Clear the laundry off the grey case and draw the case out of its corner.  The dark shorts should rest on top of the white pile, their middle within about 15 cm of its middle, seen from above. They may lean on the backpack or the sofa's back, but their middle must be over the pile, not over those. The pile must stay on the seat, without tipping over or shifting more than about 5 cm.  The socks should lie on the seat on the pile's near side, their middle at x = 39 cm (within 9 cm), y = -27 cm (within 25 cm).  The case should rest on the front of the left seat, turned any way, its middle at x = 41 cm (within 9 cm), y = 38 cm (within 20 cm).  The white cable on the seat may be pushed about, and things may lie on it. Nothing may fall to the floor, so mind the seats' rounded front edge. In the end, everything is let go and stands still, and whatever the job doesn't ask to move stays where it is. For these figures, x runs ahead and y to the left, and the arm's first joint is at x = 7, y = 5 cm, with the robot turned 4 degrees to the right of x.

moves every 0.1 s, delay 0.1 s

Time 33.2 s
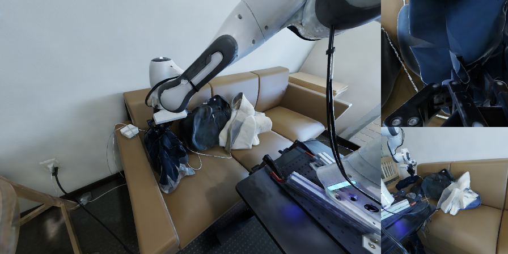C542 R468614361490599498415490449032e572489331

R529448488496501498490
R525463488496500498490
R521479488496500498490
R517490489496500498490
R514494490496500499490
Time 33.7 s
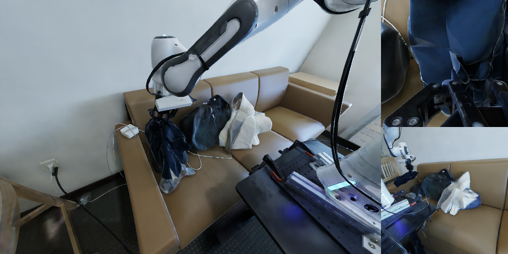C542 R473601360490600498414491449032e578477330

R511493491496500499490
R509491493497500499490
R506491496
R504493498
R502497499
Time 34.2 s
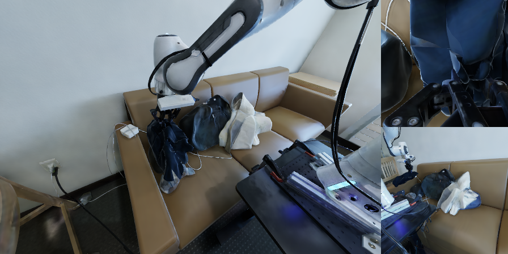C542 R476599358491600495414490451032e580475330

hold
R499503500
R498503501
R497502501
R497502501
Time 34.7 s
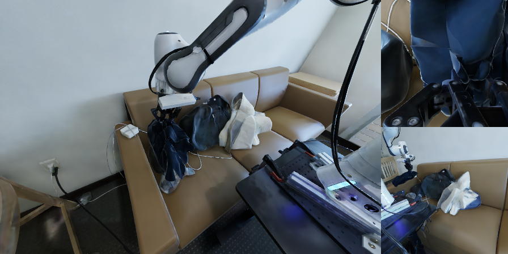C542 R477599357492600494414490450032e580474329

R497502501
R497502501
R497502501
R497502501
R497502501
R497502501
R497501501
R497501501
R498500501
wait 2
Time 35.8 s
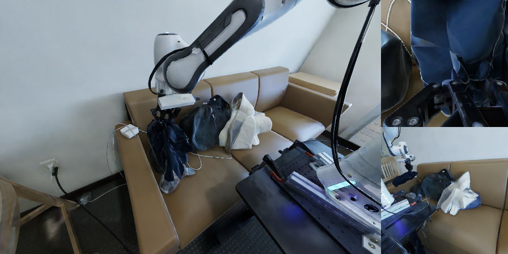C542 R476599358492599494414490450032e580474330

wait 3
R516486506
R533472513
R549459519
R562449521
R565451518
R565457514
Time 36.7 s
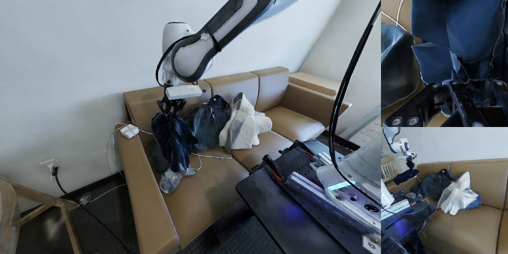C542 R484591365491599495414489450032e586468330

R561465510
R559473510500499499490
R557478511501498499490
R556480513
R555482516502497499490
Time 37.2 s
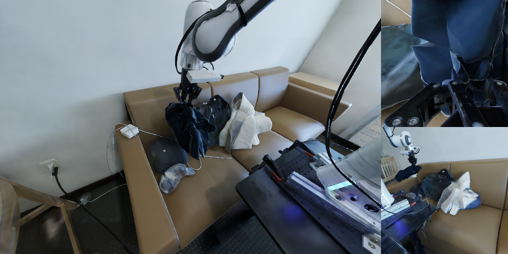C542 R501580373492600495415490449032e598456328

R554484518503496500490
R553486519504495500490
R553488520504495500490
R552490521505495500490
R550491522505495501490
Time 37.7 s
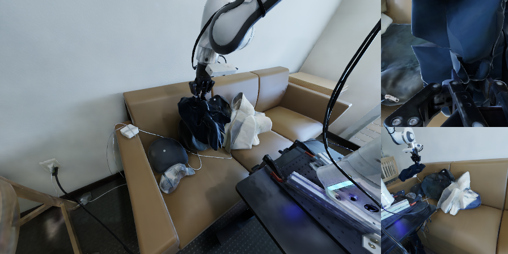C542 R517576382494600497418493444032e607451326

R550492524505496501490
R550493525505496501490
R550493525505496501490
R550494525505496501490
R549494524505495501490
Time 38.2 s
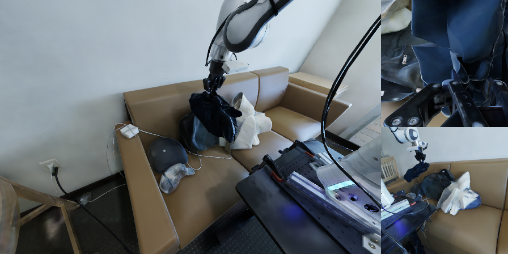C542 R532575393494600501421496439032e613447325

R548493524505495501490
R548493524505496501490
R548493524506496501490
R548493523506496501490
R548493523506495501490
